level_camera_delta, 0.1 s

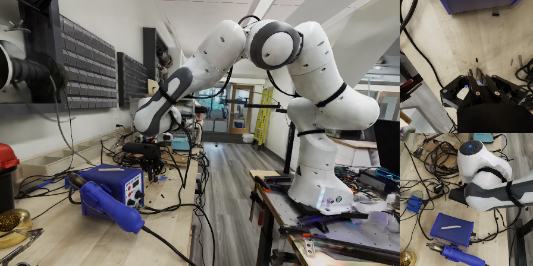R -187 336 647, 4 100 2, -94 3 35, 23. Camera 361, 1 19 98, 100 -5 0

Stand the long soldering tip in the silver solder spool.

R490512499498501505499
